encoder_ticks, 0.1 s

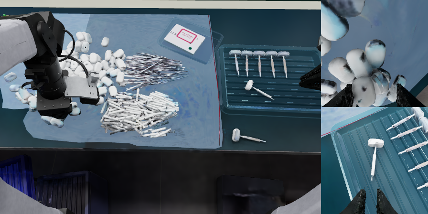R joints -41 128 108 -90 -38 -111, 343 -335 102, 20 64 -74, 90 -42 -12, 14. L joints 8 103 68 -59 -12 82, 291 255 41, -9 20 -98, -97 -25 3, 46. Camera 60 -10 557, 42 2 -91, 2 -100 -1
1583,3499,3276,1020,1617,789,14,2134,3215,2822,1380,1911,2985,46

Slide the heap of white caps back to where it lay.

1584,3498,3274,993,1619,790,14,2140,3208,2820,1398,1912,2985,46
